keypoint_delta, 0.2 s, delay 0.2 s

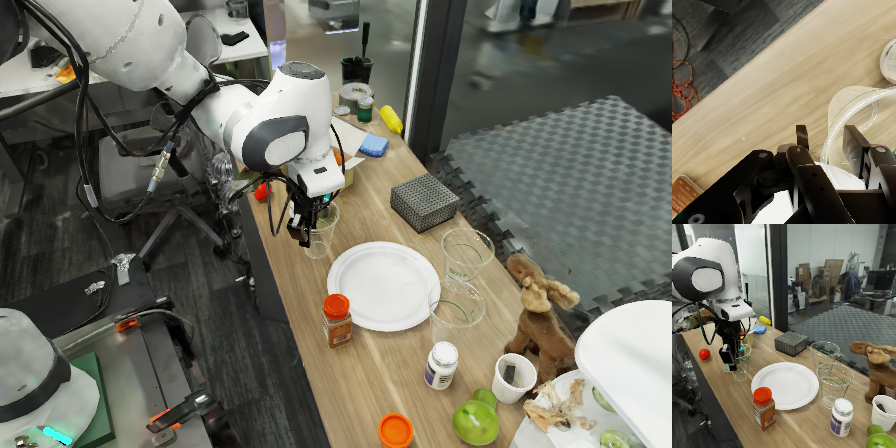R -55 658 631, -2 100 -1, 31 2 95, 27. Camera 742, 0 70 71, 100 0 0

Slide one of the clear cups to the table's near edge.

R500514498502501500505499508
